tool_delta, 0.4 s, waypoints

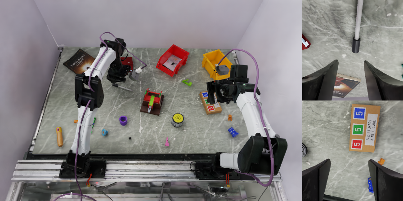R 334 800 506, -15 82 56, 96 0 27, 71. L -167 887 676, 11 99 2, -28 5 -96, 49. Camera 953, 3 85 52, 100 -3 0

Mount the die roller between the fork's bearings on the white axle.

R500500500500500500499 L500507516494498504499
